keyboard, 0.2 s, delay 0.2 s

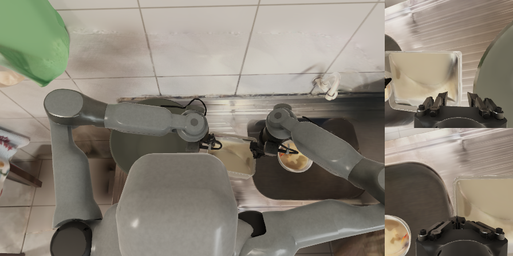R 278 1067 335, -4 100 -6, -98 -3 19, 4. L 75 1012 369, 23 97 10, -96 20 19, 41. Camera 1293, 2 92 40, 100 -2 0

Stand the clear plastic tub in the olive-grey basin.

R> x4 L> x1
